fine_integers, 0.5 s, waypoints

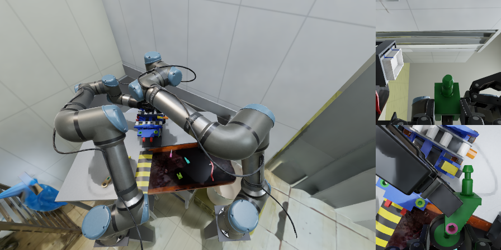R 546 78 325, -2 1 -100, 51 -86 -2, 43. L 583 100 314, -25 -97 0, 1 -1 100, 32. Camera -92 -51 951, 63 -4 -77, -4 -100 2
54603,7808,32453,-30180,-8229,256,4334,58329,9959,31444,15659,-1941,-2064,3153

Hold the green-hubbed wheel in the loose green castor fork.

55816,8164,32453,-30163,-8248,253,283,58352,9931,31387,15658,-1948,-2065,4
